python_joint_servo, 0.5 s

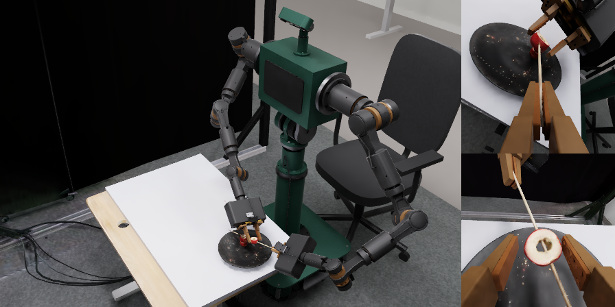R joints 150 -118 -34 36 41 5 -147, 420 286 86, 22 85 -48, 97 -14 19, 35. L joints -88 -45 111 -81 66 -67 -106, 398 382 95, 9 -89 -45, -82 -32 47, 1. Camera 1208 1303 1343, -46 -68 -56, -83 56 0
right.servo_j([2.616, -2.051, -0.594, 0.624, 0.717, 0.082, -2.566])
right.gripper.move(0.035)
left.servo_j([-1.532, -0.790, 1.940, -1.409, 1.147, -1.170, -1.847])
left.gripper.move(0.001)

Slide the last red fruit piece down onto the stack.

right.servo_j([2.608, -2.052, -0.600, 0.597, 0.625, 0.099, -2.471])
right.gripper.move(0.022)
left.servo_j([-1.521, -0.782, 1.928, -1.411, 1.141, -1.177, -1.847])
left.gripper.move(0.000)
